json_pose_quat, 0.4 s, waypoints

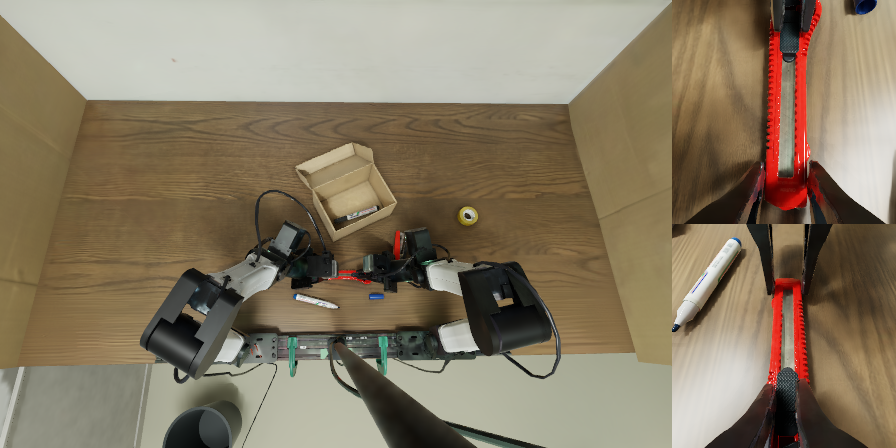R 185 -68 26, 0 85 -53, 100 -1 -1, 12. L 189 36 16, -4 -64 -76, -100 3 3, 23. Camera 38 33 903, 32 -4 -95, -1 -100 3
{"right": {"position": [0.185, -0.068, 0.026], "rotation": [0.346, -0.623, -0.613, -0.340], "gripper": 0.012}, "left": {"position": [0.189, 0.036, 0.016], "rotation": [0.256, 0.659, -0.670, 0.229], "gripper": 0.023}}

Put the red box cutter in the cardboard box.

{"right": {"position": [0.184, -0.067, 0.025], "rotation": [0.346, -0.624, -0.611, -0.342], "gripper": 0.000}, "left": {"position": [0.189, 0.040, 0.015], "rotation": [0.250, 0.659, -0.672, 0.228], "gripper": 0.000}}
